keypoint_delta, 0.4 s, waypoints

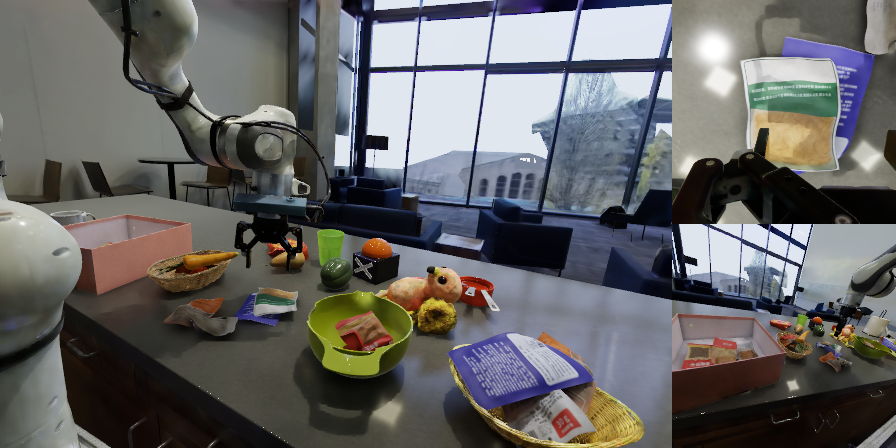R -142 277 696, -5 100 -3, -100 -5 -5, 85. Camera 382, 1 23 97, 100 -4 0

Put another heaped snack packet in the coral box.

R514514504499498510509502503
